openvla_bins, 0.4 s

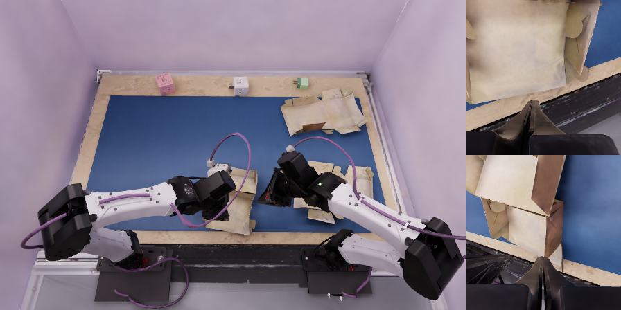R 88 132 910, -50 10 86, 81 41 42, 0. L -20 183 910, 38 21 90, 92 -3 -38, 0. Camera 959, 0 -48 -88

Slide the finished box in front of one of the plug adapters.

185 90 110 139 152 83 0 100 103 129 169 94 143 0
